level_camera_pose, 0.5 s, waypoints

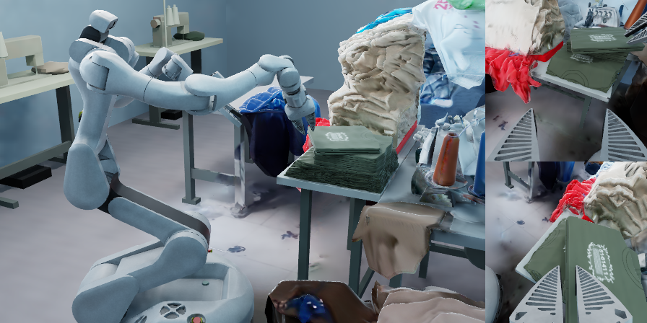R 241 599 1994, 31 77 57, 92 -38 2, 25. L -15 625 2211, 76 65 -1, -2 1 -100, 119. Base. Camera 806, 0 34 94, 100 0 0
R560650748531577557592462502025 L496656803576565499498501400119 B500500500

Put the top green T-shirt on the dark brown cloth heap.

R564654762530576557593463501026
